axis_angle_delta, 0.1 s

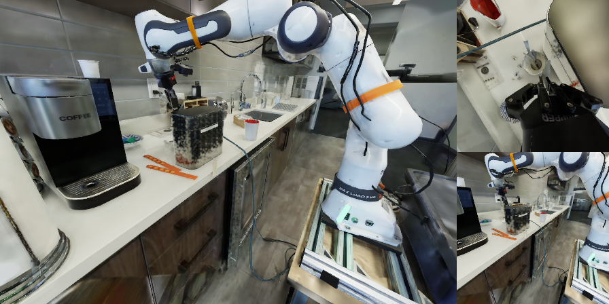R 714 113 198, 1 -29 -96, -88 45 -14, 12. Camera 90 635 354, 49 -77 -40, -83 -55 5

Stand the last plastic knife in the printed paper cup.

position: 0.4 -3.7 0.7; rotation: -0.42 0.52 0.75 10.1; gripper: 0.0
